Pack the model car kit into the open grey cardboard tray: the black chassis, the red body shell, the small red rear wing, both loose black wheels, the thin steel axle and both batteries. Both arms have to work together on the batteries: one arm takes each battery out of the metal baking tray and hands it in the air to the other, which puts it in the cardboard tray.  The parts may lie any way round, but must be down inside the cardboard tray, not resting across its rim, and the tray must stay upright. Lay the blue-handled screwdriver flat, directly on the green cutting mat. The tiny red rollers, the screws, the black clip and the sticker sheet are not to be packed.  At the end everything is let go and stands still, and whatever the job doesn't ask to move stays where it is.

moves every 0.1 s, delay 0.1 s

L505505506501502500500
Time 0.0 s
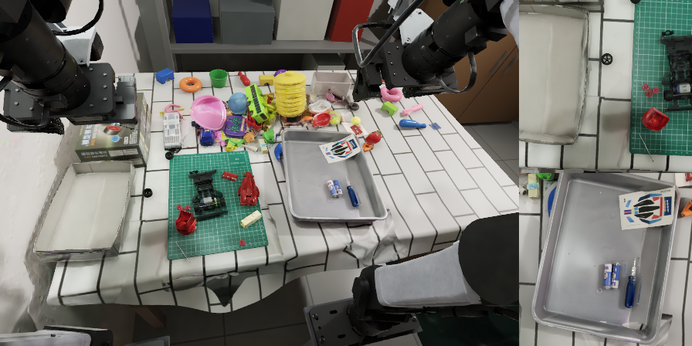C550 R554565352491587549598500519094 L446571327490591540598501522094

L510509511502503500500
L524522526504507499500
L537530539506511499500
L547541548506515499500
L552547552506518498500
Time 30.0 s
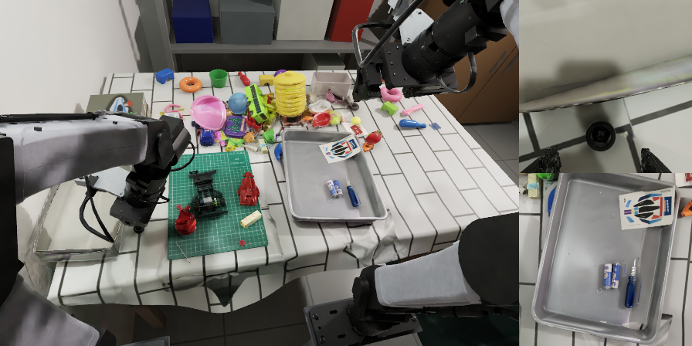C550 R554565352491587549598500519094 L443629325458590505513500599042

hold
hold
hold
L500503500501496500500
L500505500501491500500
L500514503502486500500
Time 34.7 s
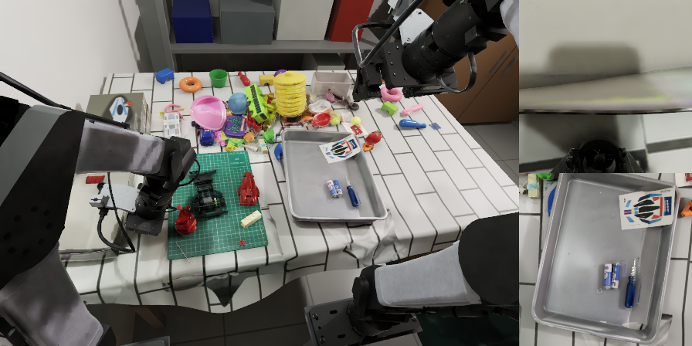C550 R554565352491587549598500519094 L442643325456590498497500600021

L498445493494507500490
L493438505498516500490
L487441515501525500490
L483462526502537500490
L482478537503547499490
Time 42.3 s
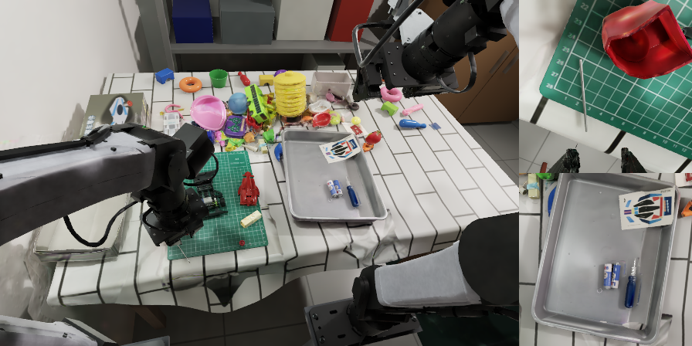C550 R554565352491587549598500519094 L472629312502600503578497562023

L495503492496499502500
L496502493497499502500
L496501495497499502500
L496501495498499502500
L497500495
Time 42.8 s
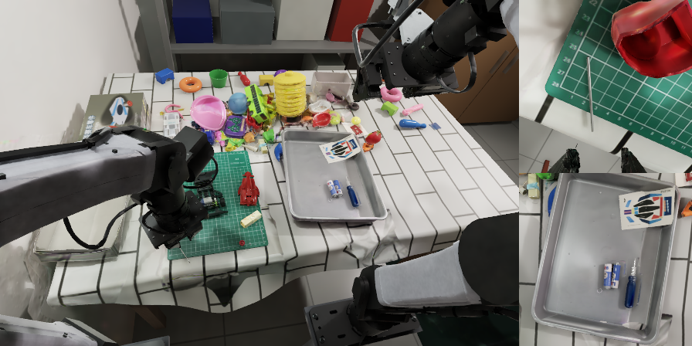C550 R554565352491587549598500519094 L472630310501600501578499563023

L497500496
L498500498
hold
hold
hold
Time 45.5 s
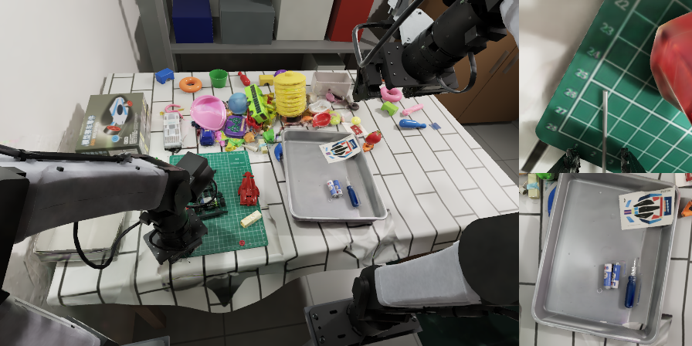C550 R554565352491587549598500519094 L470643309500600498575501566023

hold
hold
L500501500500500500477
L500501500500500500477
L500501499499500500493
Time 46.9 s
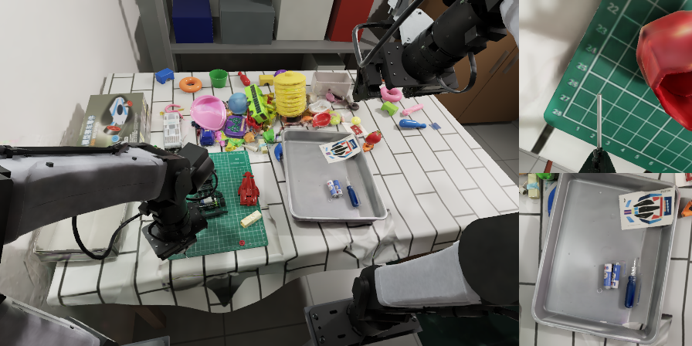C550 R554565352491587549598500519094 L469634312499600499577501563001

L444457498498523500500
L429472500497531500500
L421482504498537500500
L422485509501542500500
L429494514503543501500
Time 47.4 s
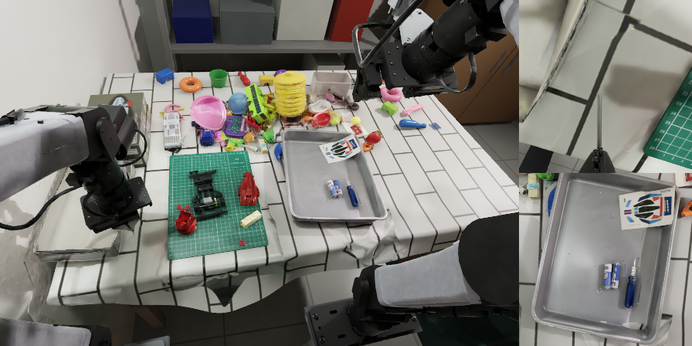C550 R554565352491587549598500519094 L439625316499600500589501546001

L435504517503541502500
L457517516504531501500
L474524517505520501500
L490524513505512501500
L498525506503507501500
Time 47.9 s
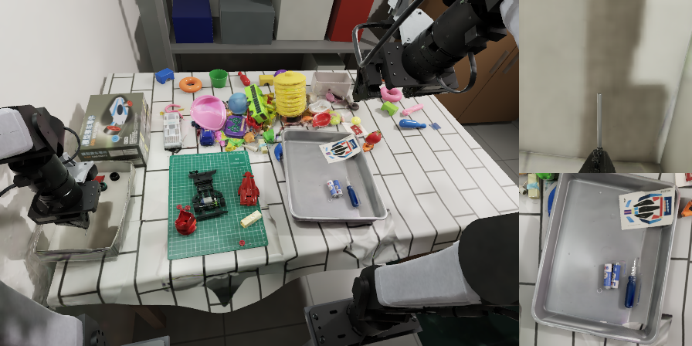C550 R554565352491587549598500519094 L421634319499600499598501520001

L501519503503505500500
L501515503503503500500
L501510503503503500500
L501508502
L502505500500502500500
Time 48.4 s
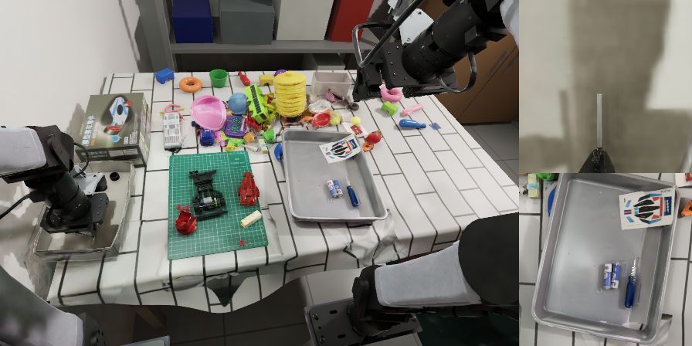C550 R554565352491587549598500519094 L421642318499600500598501517001

L504503498499501499500
L504500498
L504498498
L504498498
L504498498
L504498498
L503498498
L502498497
L502498497
L502498497
L502498497
L501498497
L502498497
L502498497
L502498498
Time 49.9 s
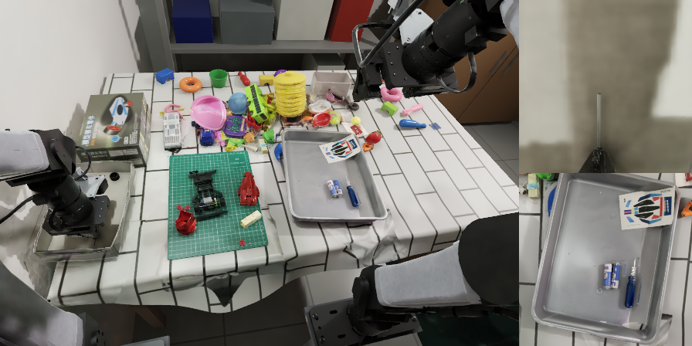C550 R554565352491587549598500519094 L421643318499600500598501517001

L501498499
hold
hold
hold
L500499502
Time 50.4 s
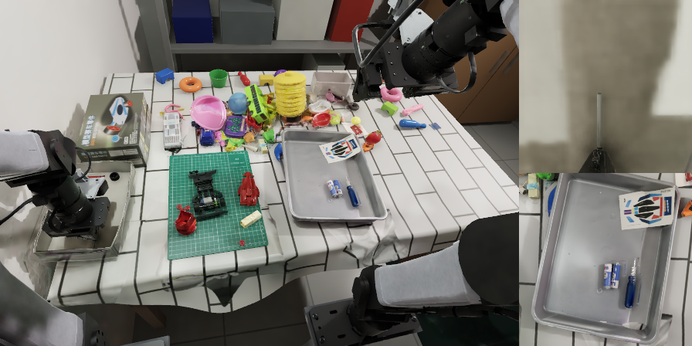C550 R554565352491587549598500519094 L422643317500600498598501517001

L499499503
L499499503
L499499503
L499499503501501500514
L499499503501501500511
L499499503501501500508
L499499503
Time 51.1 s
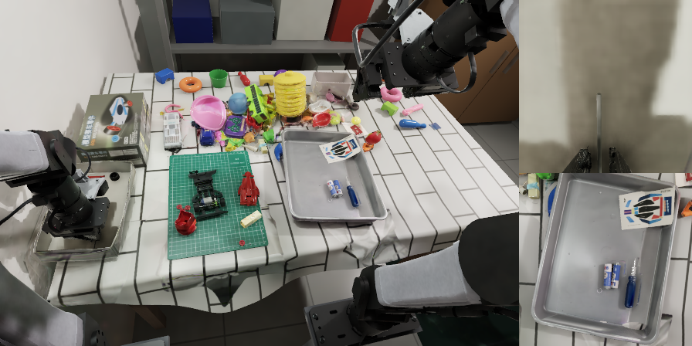C550 R554565352491587549598500519094 L422643317500600498599501517012

L499499503
L500499503
L501491501
L501484499499500500500
L504463495498498499500
L507446493496497498500
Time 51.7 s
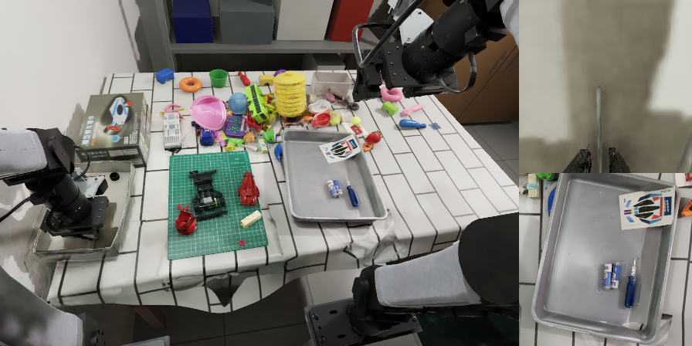C550 R554565352491587549598500519094 L422639317499600498599501516012

L522442499498495498500
L537448504500493498500
L560469512502495498500
L572484520504495499500
L578494525505494500540
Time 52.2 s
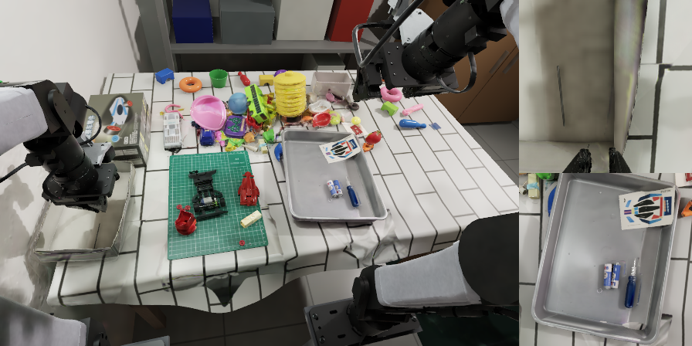C550 R554565352491587549598500519094 L438621323499600505599501512012

L577497529507493501540
L574499532508491502538
L575504535508491502518
L576506537508492502509
L577506538509493502500
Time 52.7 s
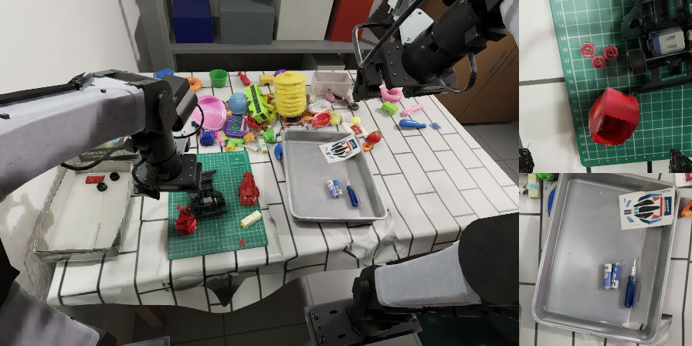C550 R554565352491587549598500519094 L469618330500600510600499507068

L575506538510494502500
L572508537510495502500
L558514533509496502500
L546520530508496501500
L523525520504496502500
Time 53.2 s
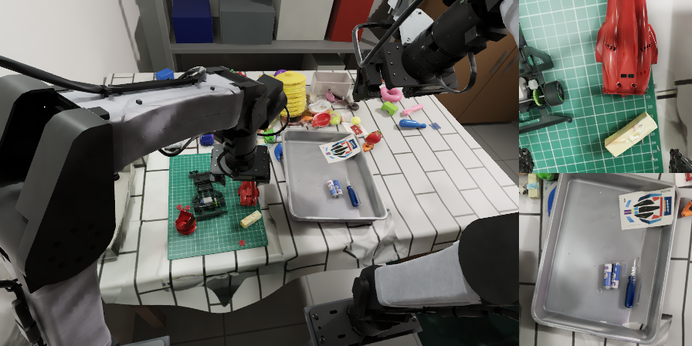C550 R554565352491587549598500519094 L500620340501598518600499502068

L509527513502496502500
L501521511502496502500
L500517510502496502500
L499517508501496502500
L499518507501496503500
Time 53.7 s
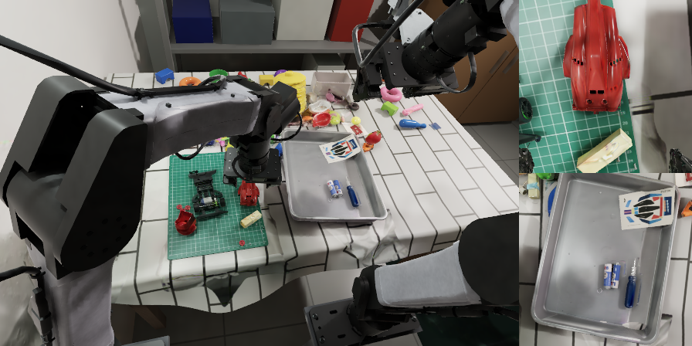C550 R554565352491587549598500519094 L504623342502598519600498502068

L499518507501496503500
L498518507501496503500
L497515506501497503500
L497510503
L499503502
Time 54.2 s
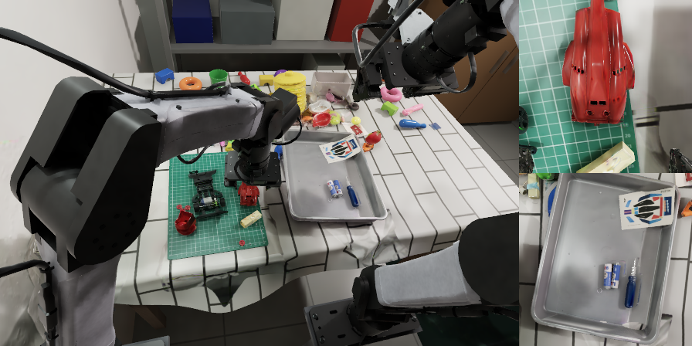C550 R554565352491587549598500519094 L504627343499598519600500504068

hold
hold
hold
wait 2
L500509502500501499500
L501517505500502499500
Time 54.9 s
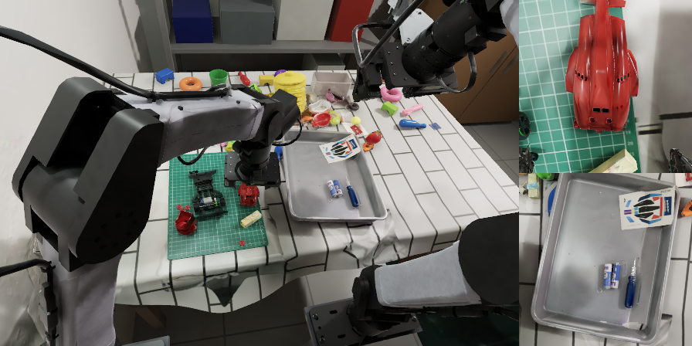C550 R554565352491587549598500519094 L504627344499598521600500505068

L503527507501503499500
L504531509502503498500
L503527507502503498500
L502521507502502498500
L502514507502502498500
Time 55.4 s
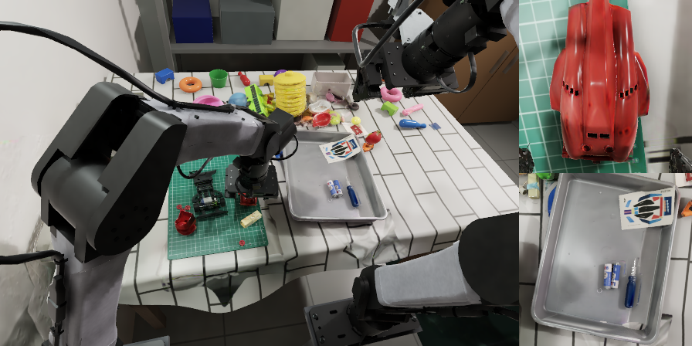C550 R554565352491587549598500519094 L504639344498598520600501505068

L501512506
L499510502500502500500
L498508500498502500500
L498505500
L498502500
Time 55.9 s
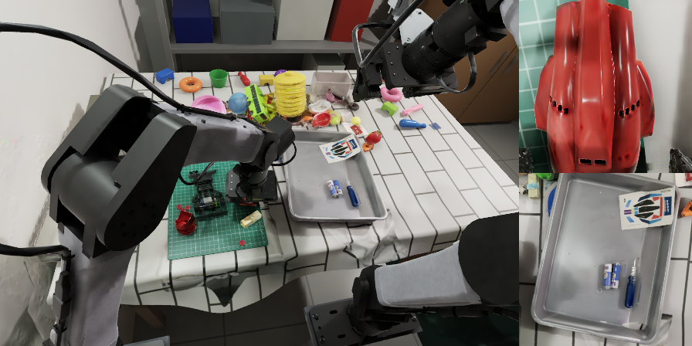C550 R554565352491587549598500519094 L504643344498598520600500505068

hold
hold
hold
hold
hold
hold
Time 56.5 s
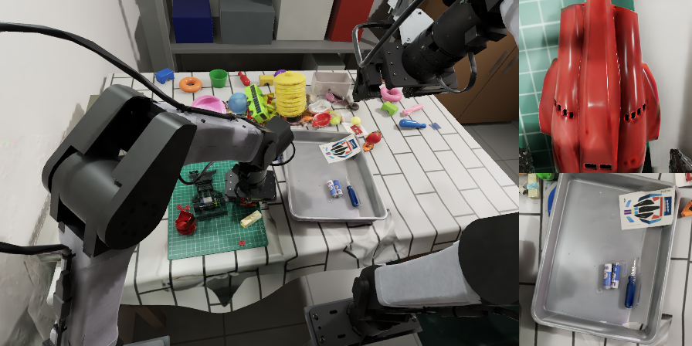C550 R554565352491587549598500519094 L503643345498598520600501504068

hold
hold
hold
hold
hold
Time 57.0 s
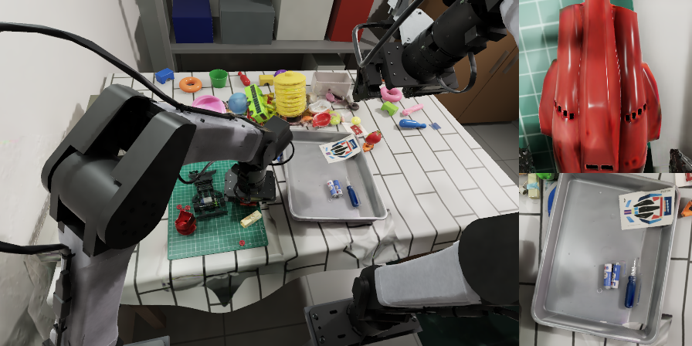C550 R554565352491587549598500519094 L504643344499598520600500503068

hold
L500500500500500500471
L500500500500500500471
L500500500500500500484
L500500500500500501492
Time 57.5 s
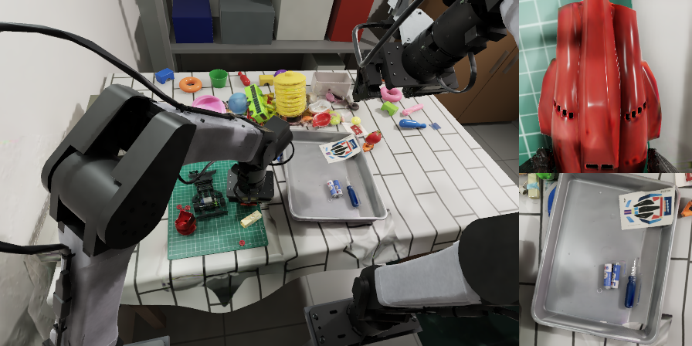C550 R554565352491587549598500519094 L504643344499598520600500503048

L500500500500500501492
L500500500500500501492
L499493499
L498486497499500501490
L495466496498501502490
L493447494497502502490
L479438495499504500490
L464435495501506497490
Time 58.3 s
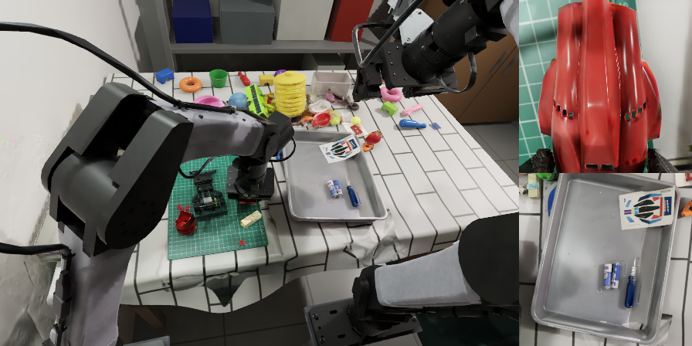C550 R554565352491587549598500519094 L502637344497599517600503501048

L440447493504506497490
L425463492505507497490
L417480486503507499490
L419486488503508499490
L422486491505509499490
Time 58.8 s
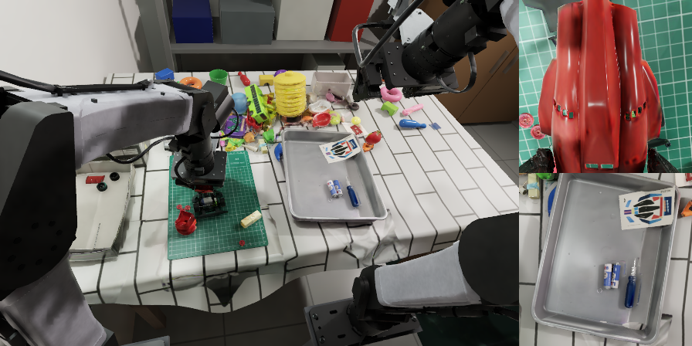C550 R554565352491587549598500519094 L470626339499599515600501502048

L424484493507509498490
L424483494508510498490
L423484495508510499490
L427491498509510501490
L430497499509509502490
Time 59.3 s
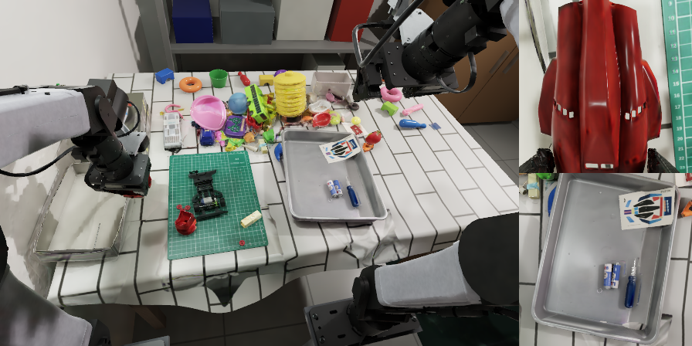C550 R554565352491587549598500519094 L434626335500599516600499502048

L452511502509507502490
L470522506508505501490
L489528507506505500490
L499529509505504499490
L500520510505502500490
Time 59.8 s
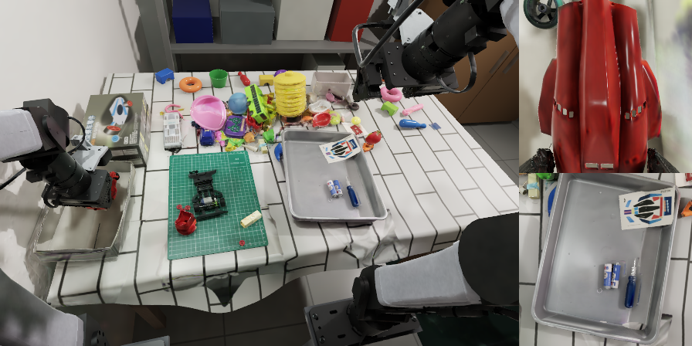C550 R554565352491587549598500519094 L421636331500598517600500499048

L499514510505501500490
L499509510505501500490
L500508507504501500490
L501506504
L501505502501500500490
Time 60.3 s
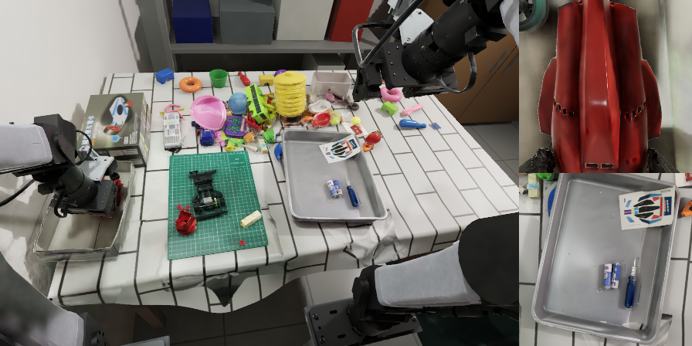C550 R554565352491587549598500519094 L421642332500598518600500499048

L500502502
L500500503
L500499503
L500499503
L500499503
L500499503
L500499503
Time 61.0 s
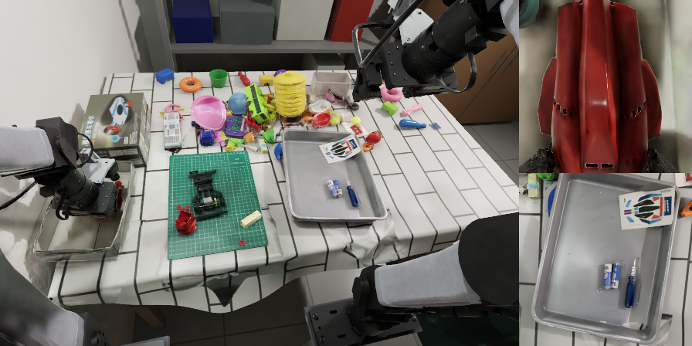C550 R554565352491587549598500519094 L421643332500598518600500499048

L500499502
L500499502
hold
hold
hold
L501499501501500500514
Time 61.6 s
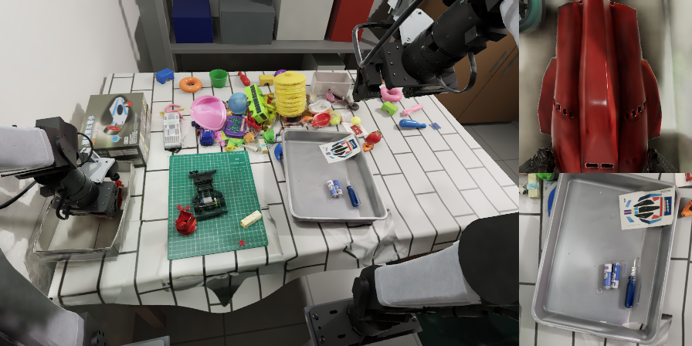C550 R554565352491587549598500519094 L421642332500598519600500499048

L501499501501500500511
L501499500500500500508
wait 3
L501493497
L502487495498500499500
L504471492497497499500
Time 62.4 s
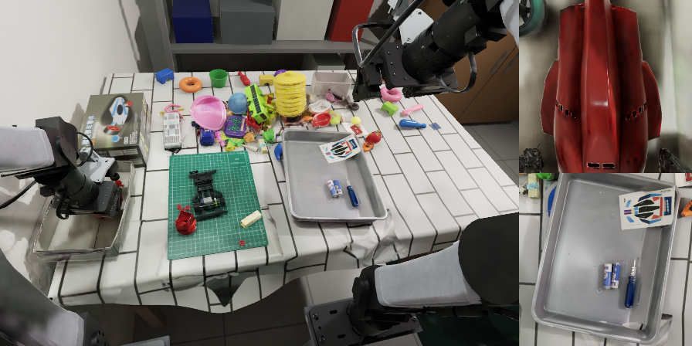C550 R554565352491587549598500519094 L421642332500598519600500499059

L506454491496495498500
L516444501496491500500
L527445507496488502500
L550463509493486502500
L562478508490483502500
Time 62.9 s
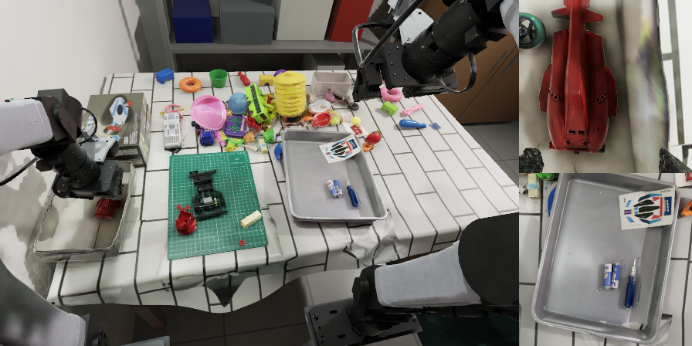C550 R554565352491587549598500519094 L430628336500599517600499504059

L569487509488480501500
L569494512487478501500
L565498511487477501500
L563498510487477502500
L553497509489481502500
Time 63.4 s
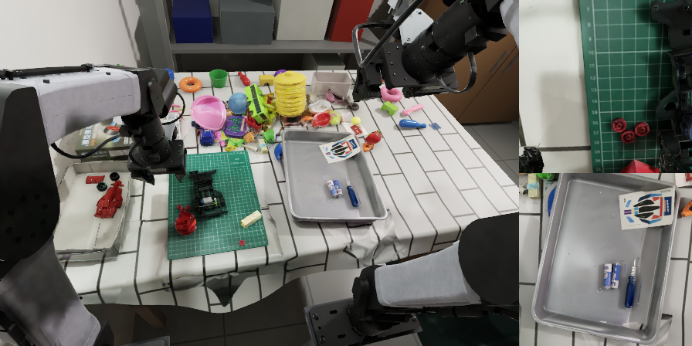C550 R554565352491587549598500519094 L463625345501600506598497518059

L544497508490485502500
L526500504493490502500
L515501503495494502500
L504501498496496502500
L500499497496497502500
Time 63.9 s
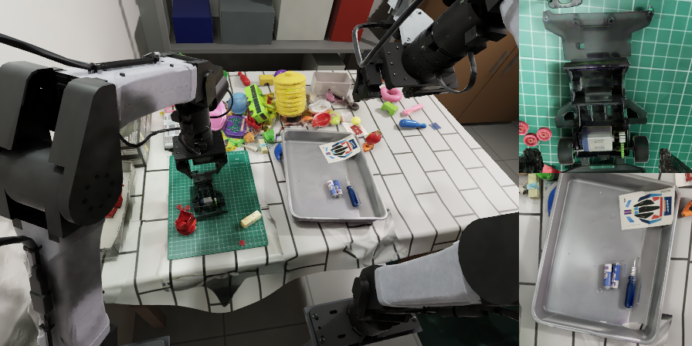C550 R554565352491587549598500519094 L477625351501600502596498527059

L497499496497498502500
L497499496497498502500
L497499497497498502500
L497499497497498502500
L498499497497499502500
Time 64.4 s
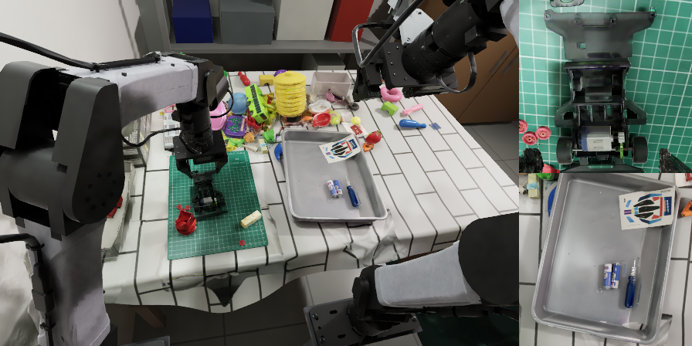C550 R554565352491587549598500519094 L477625350501600501596499529059

L498500497
L498500498
hold
hold
hold
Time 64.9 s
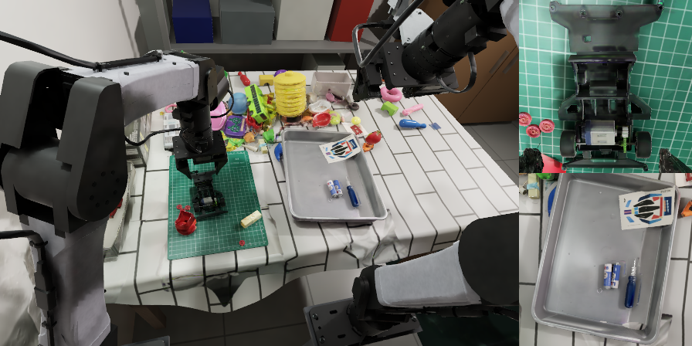C550 R554565352491587549598500519094 L477625349500600499596501529059

hold
L501507503501500500500
L501513505502501500500
L502524507503501499500
L503533509504501499500
L502536507503501499500
L502532507503501500500
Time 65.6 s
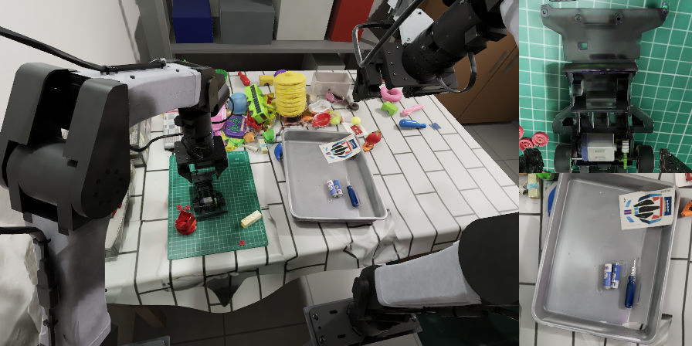C550 R554565352491587549598500519094 L477632350500600498596501529059

L501525506504501499500
L501520505504501499500
L500517504503501500500
L500515504
L499514501
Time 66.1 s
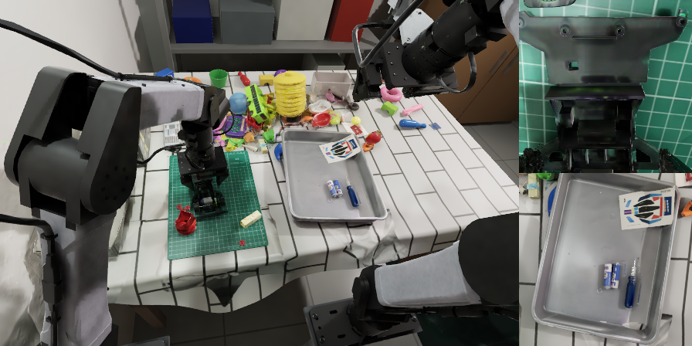C550 R554565352491587549598500519094 L477638350500600499596500529059

L498513498500501501500
L498511498
L499508500
L499506500
L499506500
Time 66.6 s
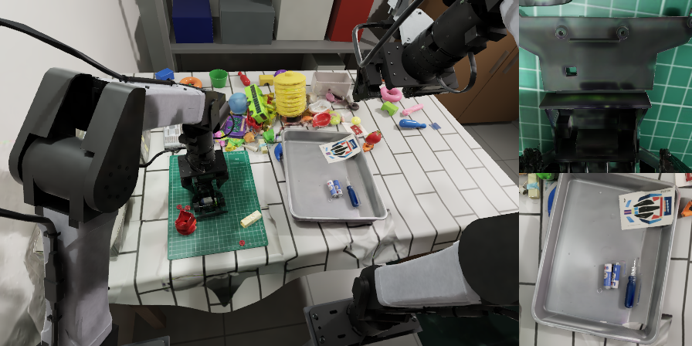C550 R554565352491587549598500519094 L477640350500600498596501529059

L499506500
L499506501
L499505500
L499503501
L499502501
hold
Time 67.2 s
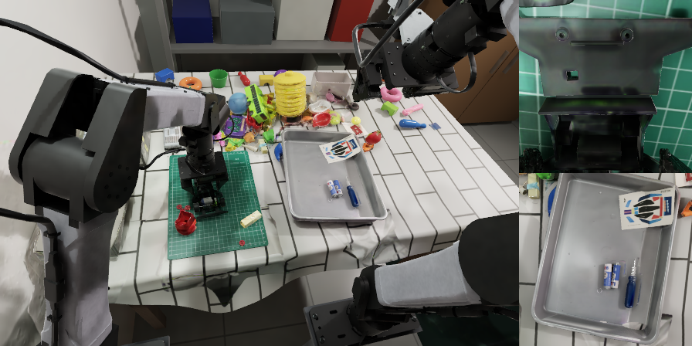C550 R554565352491587549598500519094 L477641350499600499596501529059

hold
hold
hold
hold
L500500499500500500473
L500500499500500500473
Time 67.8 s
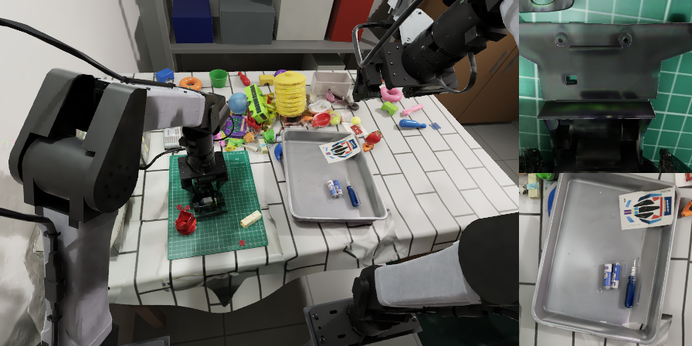C550 R554565352491587549598500519094 L477641350500600499596501529046

L500500499500500500486
L500501498499500500492
L500501498499500500492
L500500498499500500492
R500505502500495498500 L499493497
R500511503500489497500 L499485495498500500490
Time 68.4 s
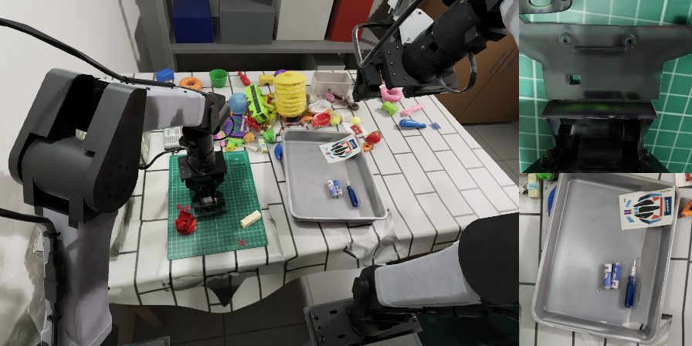C550 R554565352491587549598500519094 L477641350499600500596501529040

R501528507498476493500 L495465492497502501490
R502541512498465490500 L492445489495503501490
R503553514496457487500 L476435489498506500490
R504560516495452486500 L461433489502508498490
R507566517493450484476 L436446484504508498490
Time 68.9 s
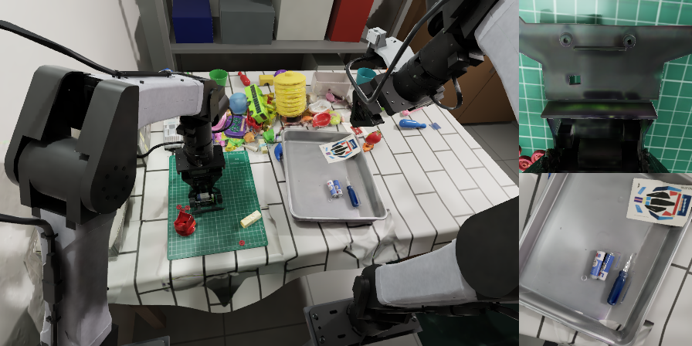C550 R556582353486592536584492554094 L473631348498600496597503523040

R511568516493449482476 L421461481506508498490
R511567515492448482488 L415477473503509499490
R512568513492448480500 L417484472502511500490
R512567512491449481500 L419484477504512500490
R512567509490450481500 L419483479506513500490
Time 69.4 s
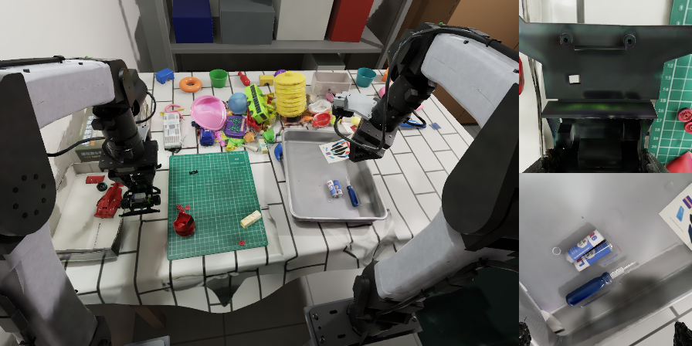C550 R560609357489598515536490593071 L437625337500600495598501521040

R509558506491457485500 L421487482508512501490
R507551503491464487500 L423493485509512502490
R504536497492476492500 L444507492508509503490
R501527494492485496500 L462518499508506503490
R500517491493492498500 L482523505506504503490
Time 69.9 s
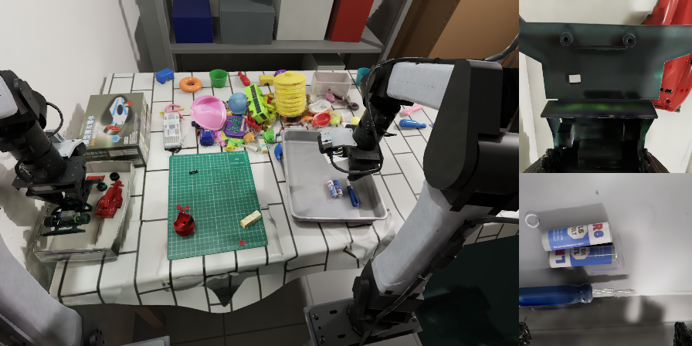C550 R563625360498600505496495600071 L409629328499600497599501516040

R499513490494495499500 L492525508505503502490
R499511489494497499500 L495521510505501501490
R499510489494498499500 L495517508504500501490
R499509489494498499500 L495511509504500501490
R499509489494498499500 L495508508504500501490
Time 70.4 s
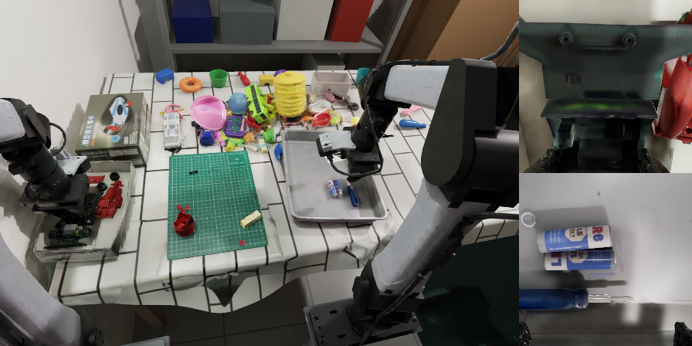C550 R563626360498600505494495600071 L409639327499600498599501513040

R499509490494499499500 L497506505503499500490
R500506491495499499500 L500504502501499500490
R500503493497500500500 L501503501
R500500494 L501502500
R500499495 L501502499
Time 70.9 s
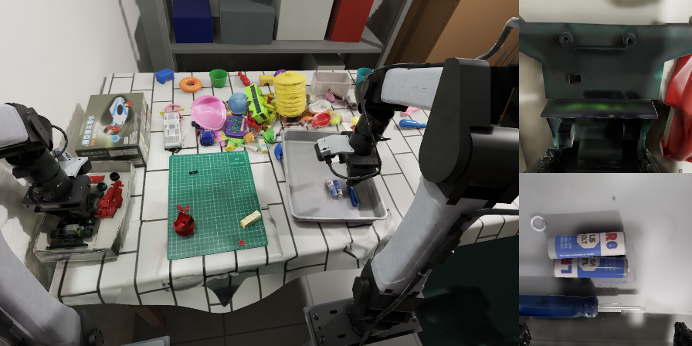C550 R562629358498600501492499600071 L408640328498600500599502513040

R500499497 L501502499
R500499498 L501502499
L501502499
L501501499
L502501499
